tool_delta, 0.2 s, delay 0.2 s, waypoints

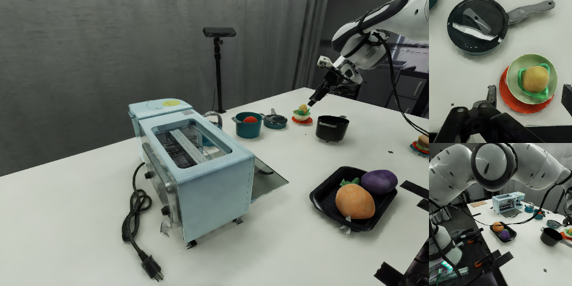R 434 350 928, -48 85 21, 44 2 90, 74. Camera 457, -1 52 86, 100 3 0

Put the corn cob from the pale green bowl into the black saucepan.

R502517543496501501499
